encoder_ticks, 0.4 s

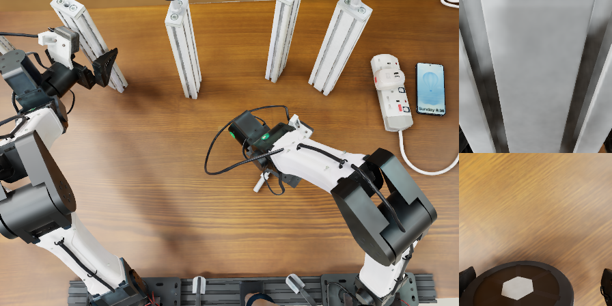R joints 39 111 64 -41 21 78, 299 -86 19, 26 -25 -93, -63 -78 4, 88. L joints 24 118 69 29 54 15, 529 330 176, 84 -52 -19, -52 -85 1, 93. Camera 28 32 911, 31 1 -95, -2 -100 -2
2491,3312,2777,1583,2291,2932,88,2316,3391,2836,2379,2661,2219,93

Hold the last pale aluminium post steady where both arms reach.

2456,3313,2810,1569,2194,2871,88,2319,3394,2833,2395,2649,2203,94
